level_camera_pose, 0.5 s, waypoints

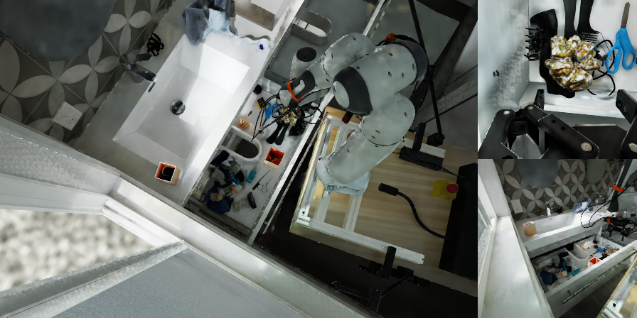R 253 1304 544, 6 99 -9, -89 9 44, 88. Camera 1194, 0 98 21, 100 0 0
R563826386506599491411509544088

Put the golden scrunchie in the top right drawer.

R561832378505600494411508545088
